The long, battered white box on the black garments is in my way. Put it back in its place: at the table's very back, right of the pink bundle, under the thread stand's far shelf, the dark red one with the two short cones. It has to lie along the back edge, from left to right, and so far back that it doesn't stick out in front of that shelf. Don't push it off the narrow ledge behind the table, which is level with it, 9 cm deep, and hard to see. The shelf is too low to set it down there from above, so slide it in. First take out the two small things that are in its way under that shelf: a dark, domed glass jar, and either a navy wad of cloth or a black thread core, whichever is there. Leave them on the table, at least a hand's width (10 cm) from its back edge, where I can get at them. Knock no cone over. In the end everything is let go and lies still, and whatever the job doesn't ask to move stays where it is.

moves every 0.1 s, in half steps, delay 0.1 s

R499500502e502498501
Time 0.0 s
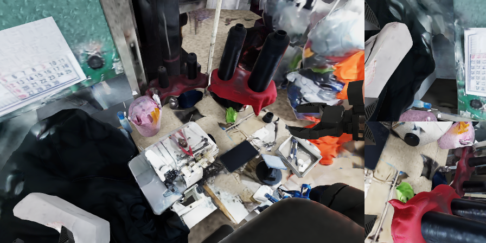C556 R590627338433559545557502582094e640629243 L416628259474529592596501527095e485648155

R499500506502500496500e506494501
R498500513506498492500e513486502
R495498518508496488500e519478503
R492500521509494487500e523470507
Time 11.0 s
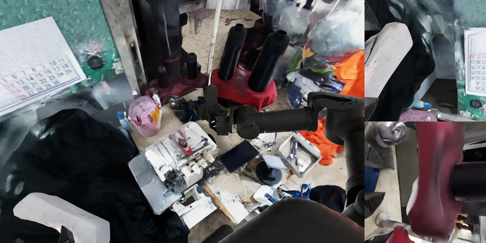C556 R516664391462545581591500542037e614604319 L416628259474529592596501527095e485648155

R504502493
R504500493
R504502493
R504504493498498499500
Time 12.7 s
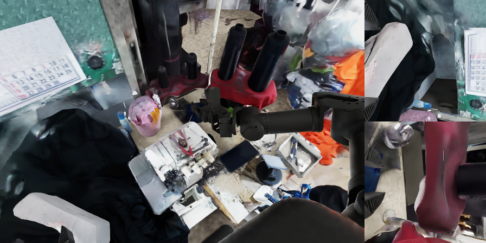C556 R518664388462546580590500544037e617602318 L416628259474529592596501527095e485648155

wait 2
R495496506498502499500
R491488513496504500500
R485488521497508505500
R484490528499510511500
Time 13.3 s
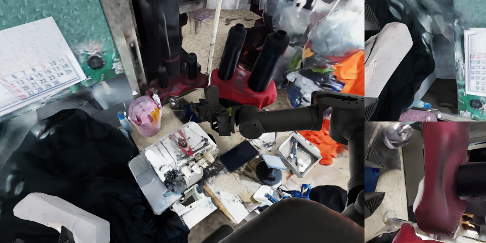C556 R516663389464548580591502541037e615603318 L416628259474529592596501527095e485648155

R483502525496510512500
R487506525496510512500
R486508522497508510500
R487512521495508509500
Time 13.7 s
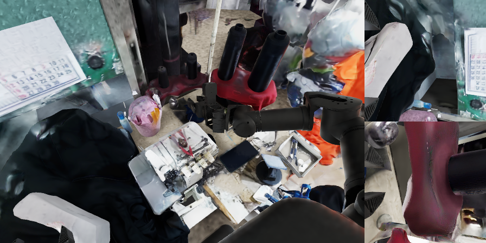C556 R513664394465547581593510535037e611605319 L416628259474529592596501527095e485648155

R488512519495506509500
R488512519495506509500
R499508502496502504500
R506500483496496500500
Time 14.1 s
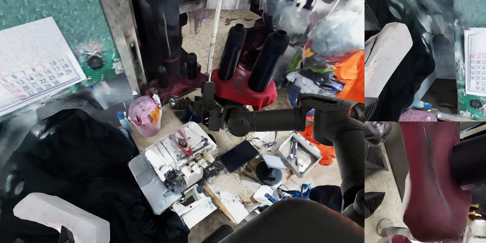C556 R512667396465549580594516531037e609607320 L416628259474529592596501527095e485648155

R510498476496494498500
R509498473496492498500
R507500472496492498500
R509500473495494497500
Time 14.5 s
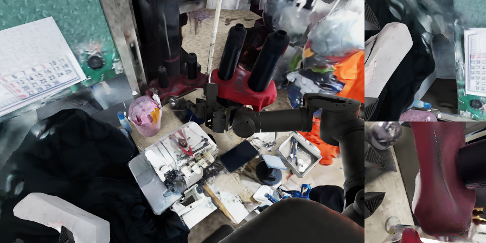C556 R514667391463551577593515535037e613605319 L416628259474529592596501527095e485648155

R508500471495492497500
R507498472495492497500
R509498473495494497500
R507496472496492500500
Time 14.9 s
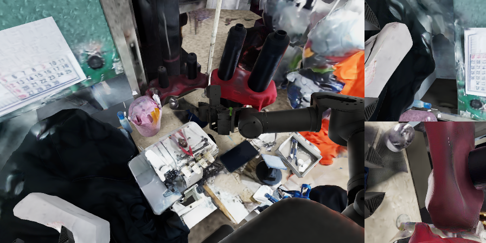C556 R516667385460555573591515538037e617603317 L416628259474529592596501527095e485648155

R509496473495494497500
R511498474495494497500
R508496475495494497500
R514498476495496497500
